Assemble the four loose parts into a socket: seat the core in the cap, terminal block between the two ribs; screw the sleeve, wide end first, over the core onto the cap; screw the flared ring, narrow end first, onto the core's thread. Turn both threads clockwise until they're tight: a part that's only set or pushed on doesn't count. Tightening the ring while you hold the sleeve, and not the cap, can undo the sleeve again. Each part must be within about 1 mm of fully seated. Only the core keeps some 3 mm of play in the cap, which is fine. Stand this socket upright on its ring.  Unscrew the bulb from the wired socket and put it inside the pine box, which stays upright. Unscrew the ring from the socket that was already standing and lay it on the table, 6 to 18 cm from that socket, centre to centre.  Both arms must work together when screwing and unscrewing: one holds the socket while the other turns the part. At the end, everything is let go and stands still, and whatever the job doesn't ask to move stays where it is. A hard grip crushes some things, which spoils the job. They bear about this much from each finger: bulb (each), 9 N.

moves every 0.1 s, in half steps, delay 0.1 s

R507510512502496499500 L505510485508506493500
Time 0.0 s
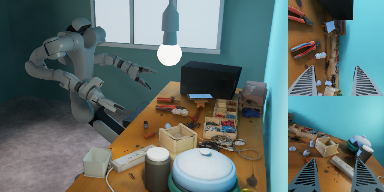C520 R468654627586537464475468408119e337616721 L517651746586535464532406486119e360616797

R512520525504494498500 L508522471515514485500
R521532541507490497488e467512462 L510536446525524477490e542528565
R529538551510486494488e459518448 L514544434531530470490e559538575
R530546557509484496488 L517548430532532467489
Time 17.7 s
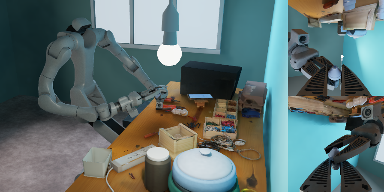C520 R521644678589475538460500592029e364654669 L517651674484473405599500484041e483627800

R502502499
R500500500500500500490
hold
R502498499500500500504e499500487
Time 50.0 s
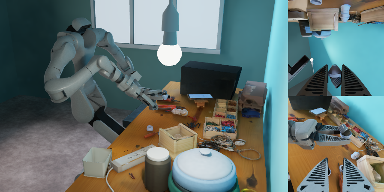C520 R510662669566571524556475421047e395626611 L531652672543474413590499544041e472631810

R541396468471462508500
R549404487473464507500
R555410503476466505500e593374490
R564422534480470504500
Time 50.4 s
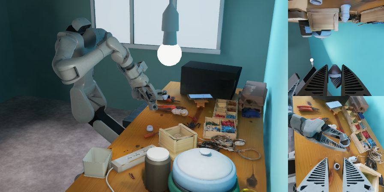C520 R514650668546585527581472449047e417599602 L531652672543474413590499544041e472631810

R574432548481472501500
R557456554486476502500
R547462546491482499500
R530478531494488500500
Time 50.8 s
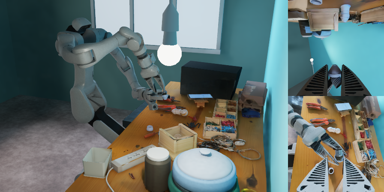C520 R523643675539588525589471464047e432585606 L531652672543474413590499544041e472631810

R520484518496492500500e522462512
R512488508e508474503
R510484503
R505492502
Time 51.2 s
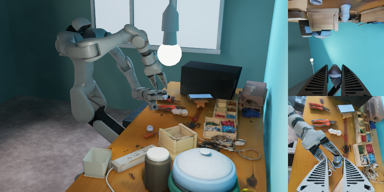C520 R526641678537589525590471469047e436580609 L531652672543474413590499544041e472631810

R504494500
R504494500
R504494500
R503494501
R502496499
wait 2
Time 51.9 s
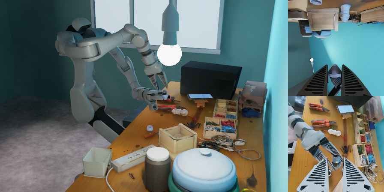C520 R527641679538589525590470469047e437580609 L531652672543474413590499544041e472631810

hold
R505512502
R511526506
R512538508
R510540509
R507534508
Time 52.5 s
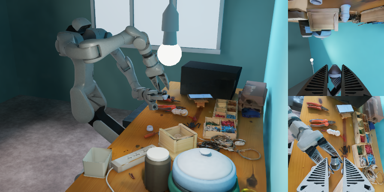C520 R529644679539589525590469469047e438582610 L531652672543474413590499544041e472631810

R505528507
R504522505
R502518504e499494498
R499512503e497492497
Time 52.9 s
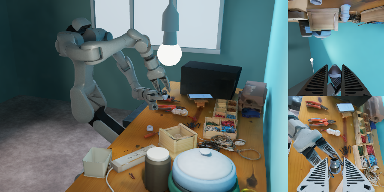C520 R531649681538589525590470469047e439584611 L531652672543474413590499544041e472631810

hold
hold
hold
hold
R500502500500500500474
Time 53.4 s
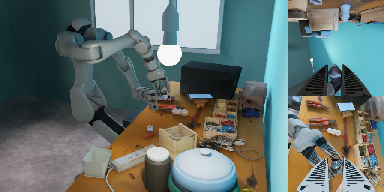C520 R531649681538589525590470469047e438583610 L531652672543474413590499544041e472631810

R500502500500500500474
R498500501500500500491
hold
hold
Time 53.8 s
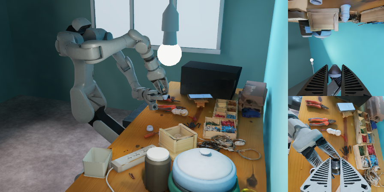C520 R531649681538589525590470469025e439583610 L531652672543474413590499544041e472631810

hold
R499502498500502500506
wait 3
R498492505
R496482512
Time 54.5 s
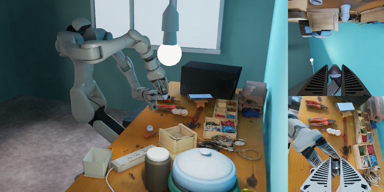C520 R531649681538589524590470469025e439583611 L531652671543474413590499544041e472631810

R496470517504500498500 L500502500
R496462517507500495500
R494468500518506491500 L500504500
R487480490528510489500
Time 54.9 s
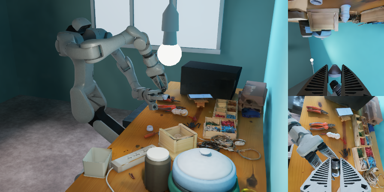C520 R530641684543585530588468465025e434584608 L532653672543474413590499544041e472631810

R482496477534512488500e397550443 L501512502490504532490
R482502471538512487500e374552446 L503520503479508565490
R486496465539514484500 L496526502477512574490
R482502466539514484500 L496526502475512577490
